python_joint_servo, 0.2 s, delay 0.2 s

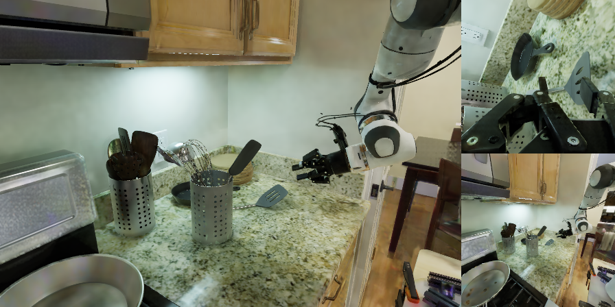R joints -23 23 -25 -133 105 112 98, 516 -289 126, 87 30 -39, -22 -48 -85, 41. Camera 119 559 493, 60 -74 -32, -77 -63 1
arm.servo_j([-0.404, 0.406, -0.434, -2.316, 1.837, 1.962, 1.703])
arm.gripper.move(0.041)

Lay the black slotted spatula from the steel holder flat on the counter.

arm.servo_j([-0.393, 0.363, -0.438, -2.355, 1.805, 2.001, 1.737])
arm.gripper.move(0.040)
